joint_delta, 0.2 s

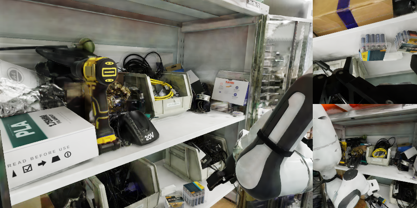R joints -3 21 2 -141 9 197 -9, 608 -28 140, 56 -3 -83, 4 100 -1, 88. Camera 165 446 536, 87 -45 -20, -46 -89 2

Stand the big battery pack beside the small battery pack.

R487508513504499504507501
